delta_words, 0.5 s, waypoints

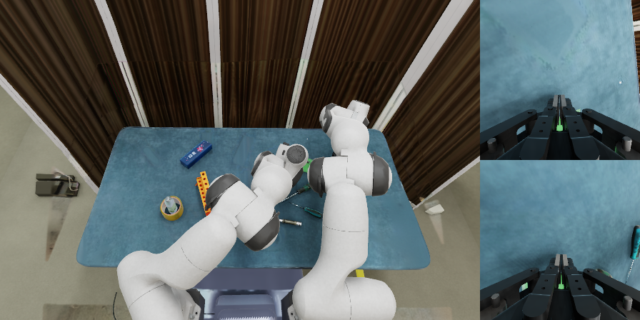R 424 1101 663, -24 84 -48, -36 -54 -76, 1. L 280 1103 715, 22 85 47, 37 -52 77, 2. Camera 1133, 1 84 55, 100 -1 0

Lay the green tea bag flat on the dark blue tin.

R right 1 down 25 tipright 1 close 1 L right 8 down 18 away 7 tipaway 0 close 2
